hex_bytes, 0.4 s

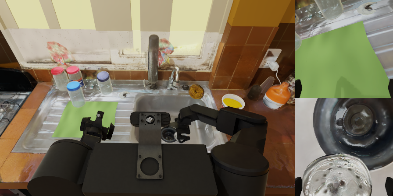R 195 875 617, -4 100 2, 0 -2 100, 94. L -222 691 557, -2 38 92, 95 29 -10, 99. Camera 907, 0 69 73, 100 -1 0

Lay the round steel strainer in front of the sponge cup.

7FE7FF80E7FB7FB7FD738800800800800800800030
